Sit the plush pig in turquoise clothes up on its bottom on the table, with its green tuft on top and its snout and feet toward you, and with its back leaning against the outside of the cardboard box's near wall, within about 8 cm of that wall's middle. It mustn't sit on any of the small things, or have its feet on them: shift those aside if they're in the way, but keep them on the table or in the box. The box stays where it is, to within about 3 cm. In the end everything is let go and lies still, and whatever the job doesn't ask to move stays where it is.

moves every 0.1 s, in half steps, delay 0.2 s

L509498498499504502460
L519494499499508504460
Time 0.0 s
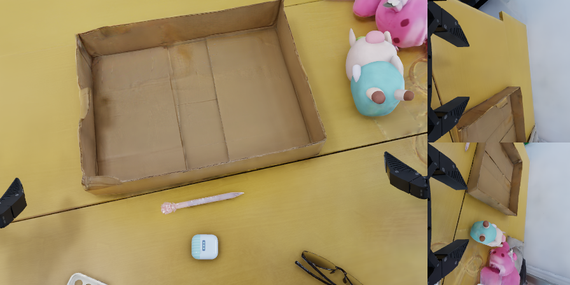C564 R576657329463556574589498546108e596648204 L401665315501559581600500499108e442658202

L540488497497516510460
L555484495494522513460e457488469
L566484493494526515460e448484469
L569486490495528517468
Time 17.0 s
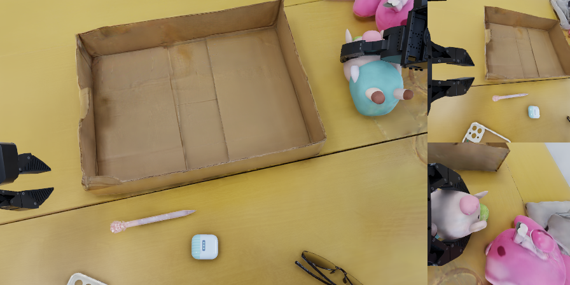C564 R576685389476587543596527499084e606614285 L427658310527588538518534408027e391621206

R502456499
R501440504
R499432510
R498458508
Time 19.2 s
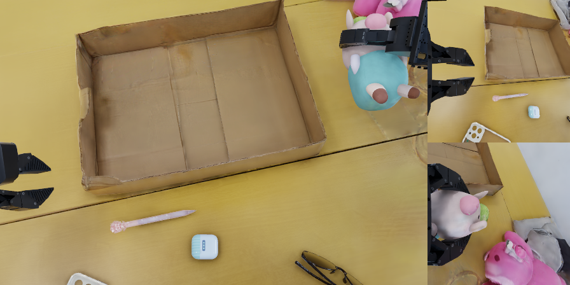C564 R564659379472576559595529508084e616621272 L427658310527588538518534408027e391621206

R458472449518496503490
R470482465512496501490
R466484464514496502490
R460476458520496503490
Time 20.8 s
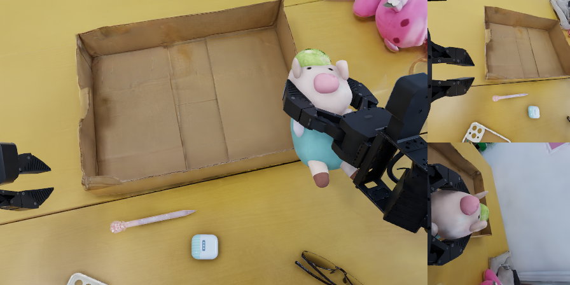C564 R532641345459534585591524534083e616641232 L427658310527588538518534408027e391621206

R439510435517492505490
R457512453510494503490
R456516455512494503490
R451514451519494505490
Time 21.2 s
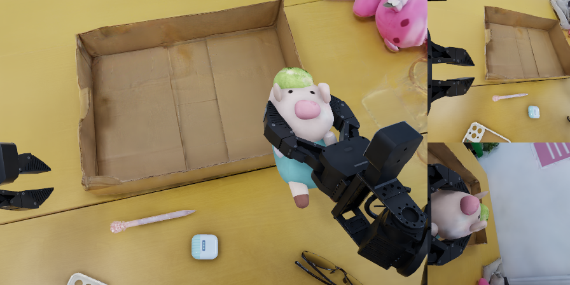C564 R523641336456521587589521540083e614642223 L427658310527588538518534408027e391621206

R442530438515492504490
R460526456510496503490
R466524464508496502490e479508471
R468520466512496503490
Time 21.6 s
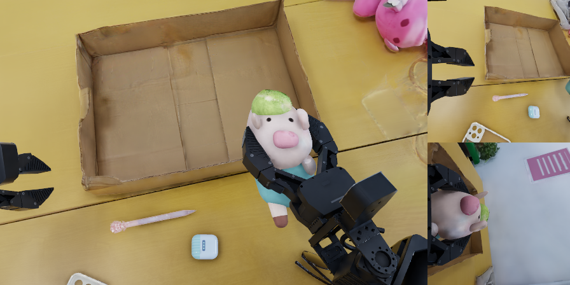C564 R514642328453507588588516545083e612643217 L427658310527588538518534408027e391621206

R468524464509496505490
R473522470508498502490
R477516477506498502490
R487510486
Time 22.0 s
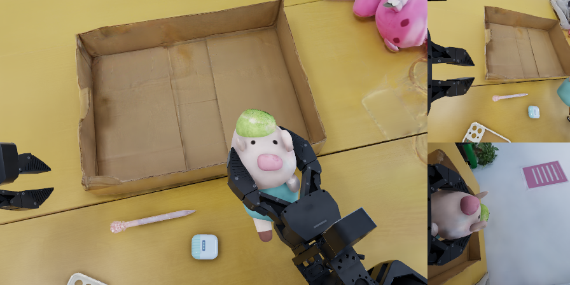C564 R509645322451498587586513549083e609645213 L427658310527588538518534408027e391621206

R491508489502498501490
R489506489504498501490
R487510488
R487506488504500501490
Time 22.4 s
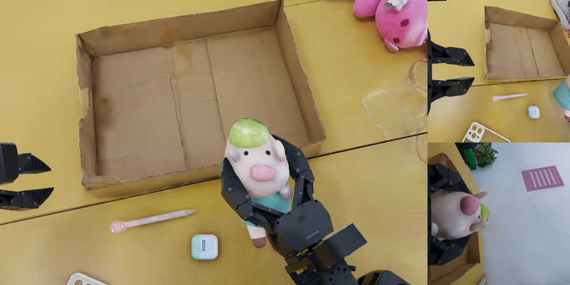C564 R507646320450496587586512550083e607645213 L427658310527588538518534408027e391621206

R489504489
R489508489503498503490
R492504492
R495506495
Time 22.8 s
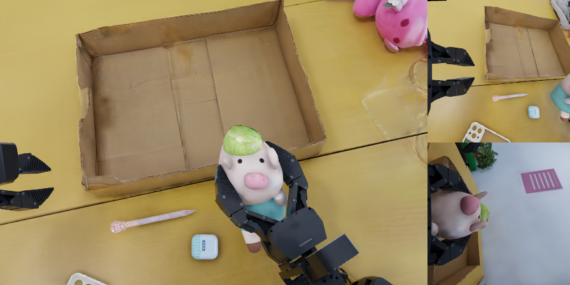C564 R505647318450493586585512551083e606646212 L427658310527588538518534408027e391621206

R497500497
hold
hold
hold
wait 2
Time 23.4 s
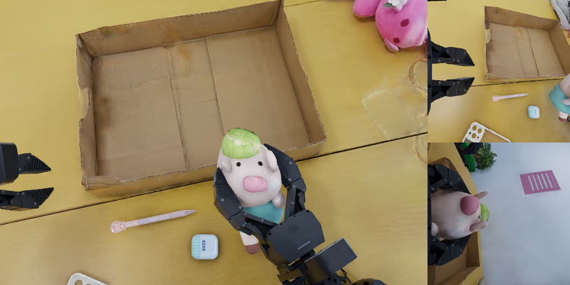C564 R504648317450493586585512551083e605646212 L427658310527588538518534408027e391621206

hold
R497508503
R496514507
R495526511500498500490
R494530513
R497528512500498500490
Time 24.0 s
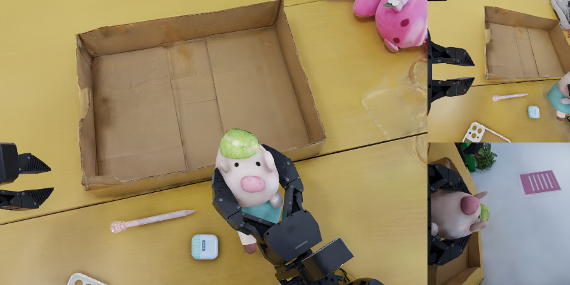C564 R503650318449492586585512552083e604647213 L427658310527588538518534408027e391621206

R497520512
R497516512
R497514510
R499508504
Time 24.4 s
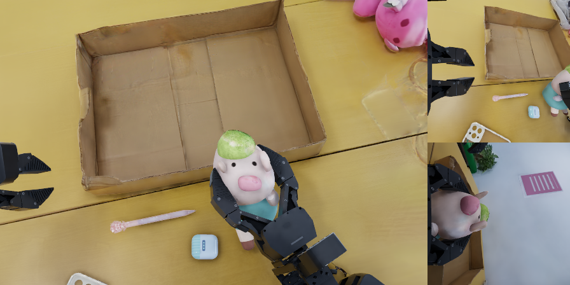C564 R503655321448492585584512553083e602648214 L427658310527588538518534408027e391621206

R499506504
R499504504
R501504502
hold
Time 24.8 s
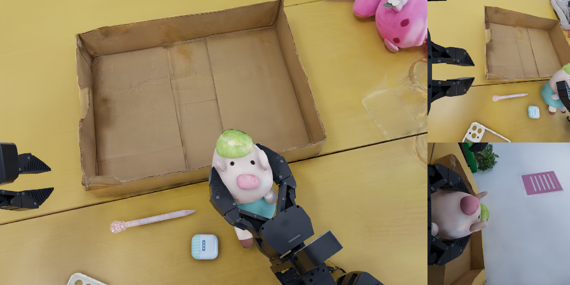C564 R502657322448492585584512553083e601649215 L427658309527588538518534408027e391621206

R499500504500498500514
R498500506
R497500510500500500508
R497502512
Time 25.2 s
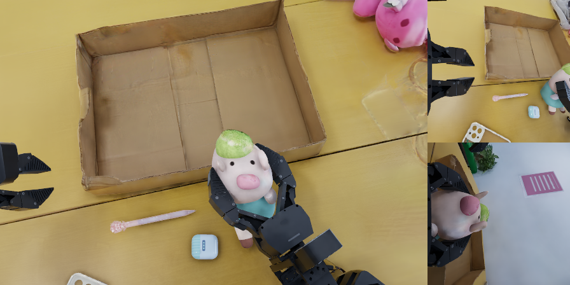C564 R502656322447492584584512554092e601649216 L427658309527588538518534408027e391621206

R500502508500500500513
R501504504501500498513
R501504502501502498510
R503502503500502500505
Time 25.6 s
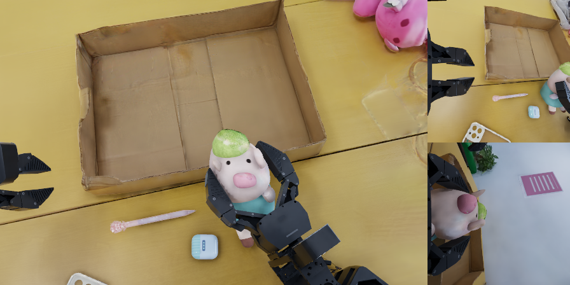C564 R501656323447491584583512554102e600649217 L427658309527588538518534408027e391621206

R504504501
R502504501
hold
hold
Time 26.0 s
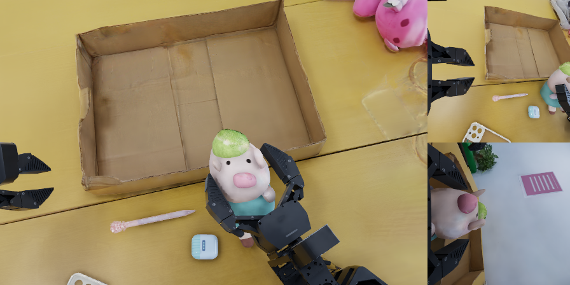C564 R501657323448491585584512553107e601649216 L427658309527588538518534408027e391621206

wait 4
R507500489
R515502477
R527504456
R536504444
R529506454
R530504452
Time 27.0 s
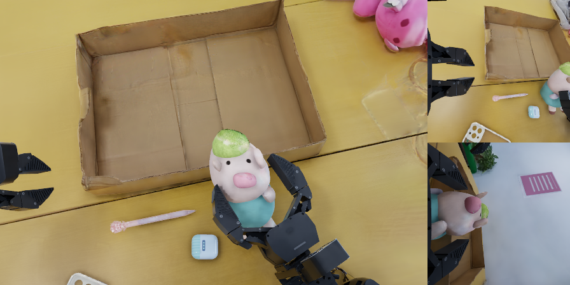C564 R506657316448491585584512553107e605646212 L427658309527588538518534408027e391621206

R536500444
R533504447
R529496454
R525488461
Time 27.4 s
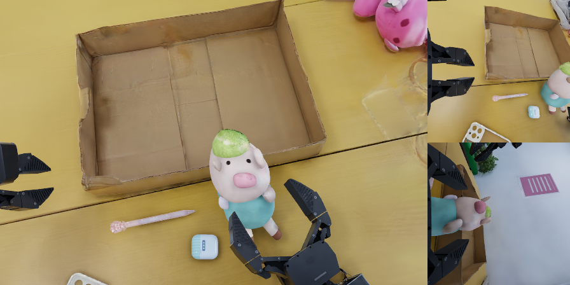C564 R512658305448491585584512553107e611641206 L427658309527588538518534408027e391621206

R522488467
R518490474
R514490479e512482480
R508492488e505488483
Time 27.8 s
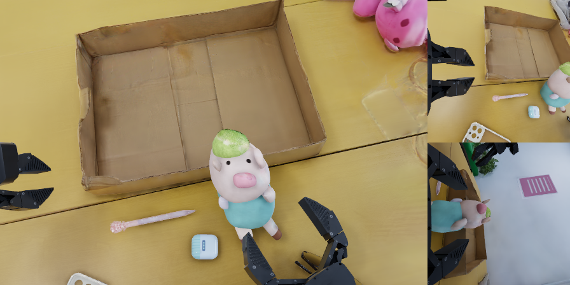C564 R517657298448492585584512553107e615636202 L427658309527588538518534408027e391621206

R511486482
R515478475
R511486482
R504494495
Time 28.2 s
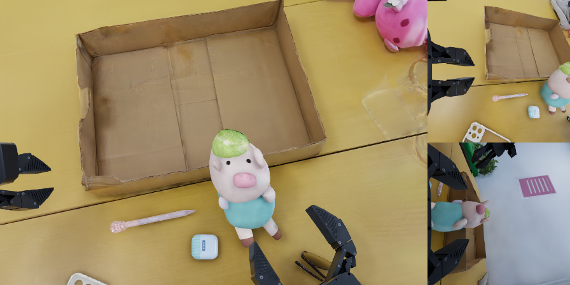C564 R519654295448492585584512553107e617633200 L427658309527588538518534408027e391621206

R502496501
R502496501
R502496501
R502496501
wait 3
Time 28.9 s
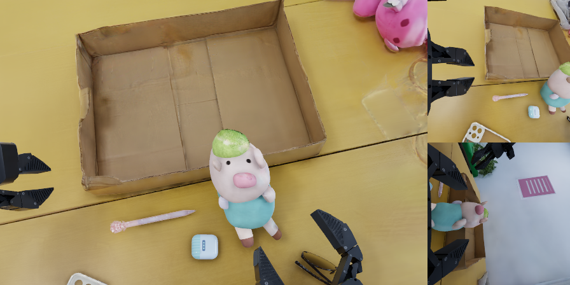C564 R520654294448492585584512553107e619632199 L427658309527588538518534408027e391621206

hold
hold
hold
hold
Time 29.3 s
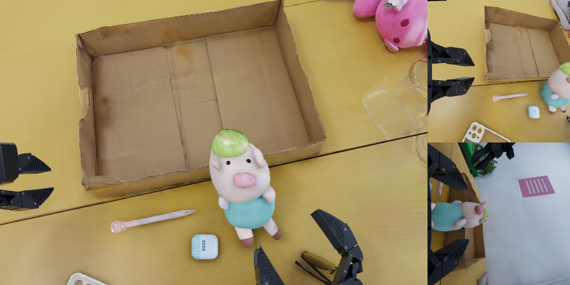C564 R520653294448491585584512553107e619632199 L427658309527588538518534408027e391621206

hold
hold
hold
hold
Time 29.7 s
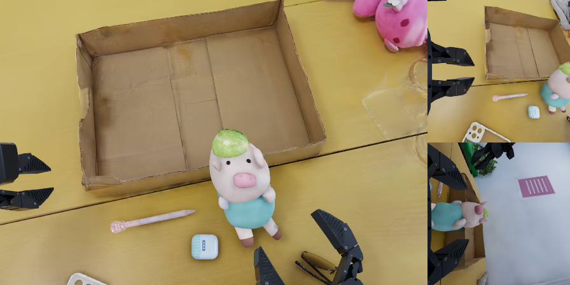C564 R520653294448491585584512553107e619632199 L427658309527588538518534408027e391621206

hold
hold
hold
hold
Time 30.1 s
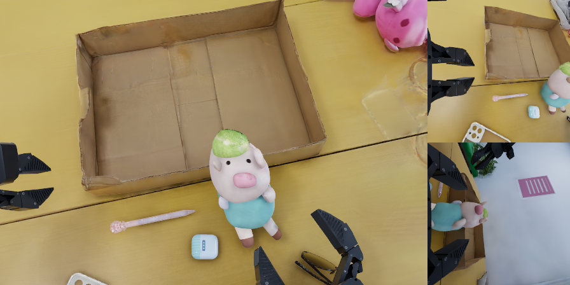C564 R520653294448491585584512553107e619632199 L427658309527588538518534408027e391621206

done
